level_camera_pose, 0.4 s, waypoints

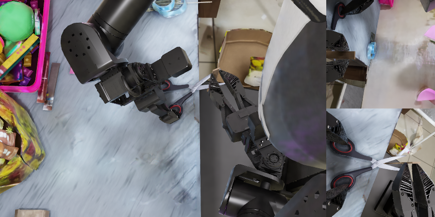R 19 963 320, 40 90 17, 39 1 -92, 81. L 130 904 355, -38 20 90, 92 -1 39, 17. Camera 966, 0 96 29, 100 0 0
R505741330540590517539501408081 L533726339462520590592499539017

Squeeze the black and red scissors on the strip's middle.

L532726338462521590592499539002
